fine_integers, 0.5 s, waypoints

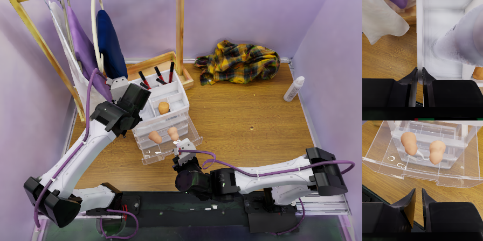R 126 51 180, 80 48 -36, 53 -85 4, 12. L 265 229 242, 66 26 -70, 36 -93 0, 8. Camera -160 45 958, 50 -1 -87, -1 -100 0
12639,5050,18018,-22858,-6870,-15823,1182,26451,22913,24208,-27251,-5110,-11414,847

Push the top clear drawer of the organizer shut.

19382,8481,18911,-22269,-6723,-15614,1198,26360,22810,23924,-27367,-5098,-11199,0
